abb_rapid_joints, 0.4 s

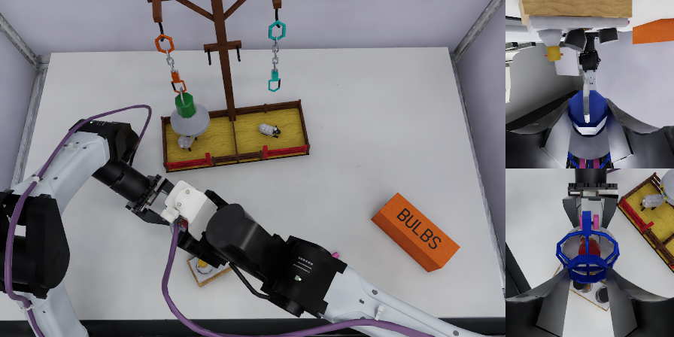R joints 59 85 72 -19 2 -3, 226 66 233, 46 71 -53, 86 -51 6, 41. L joints -9 121 85 -80 49 -53, 271 122 127, -39 -71 -58, 85 -53 7, 36. Camera 68 -35 899, 37 2 -93, 0 -100 -2
T_ROB_R: MoveAbsJ [59.5,84.9,71.7,-19.4,2.4,-2.8], vmax, fine, tool0;
T_ROB_R: g_MoveTo 41.4;
T_ROB_L: MoveAbsJ [-8.5,120.6,85.4,-80.2,49.4,-52.6], vmax, fine, tool0;
T_ROB_L: g_MoveTo 36.0;

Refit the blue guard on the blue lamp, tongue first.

T_ROB_R: MoveAbsJ [59.6,86.5,69.1,-15.1,3.0,-2.4], vmax, fine, tool0;
T_ROB_R: g_MoveTo 0.0;
T_ROB_L: MoveAbsJ [-7.9,120.8,85.2,-80.8,48.9,-52.6], vmax, fine, tool0;
T_ROB_L: g_MoveTo 0.0;
